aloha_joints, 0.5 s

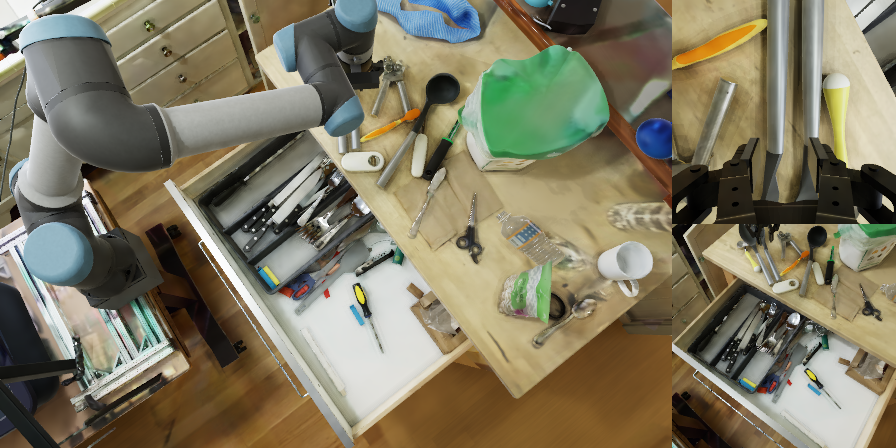R joints -187 -55 80 -115 -90 111, 711 46 328, 0 1 -100, -88 47 0, 34. Camera 386 -410 1410, 11 18 -98, 85 -53 0
[-3.267, -0.959, 1.394, -2.007, -1.568, 1.939, 0.40]

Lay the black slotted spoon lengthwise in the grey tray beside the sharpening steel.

[-3.263, -0.923, 1.361, -2.002, -1.564, 1.969, 0.38]
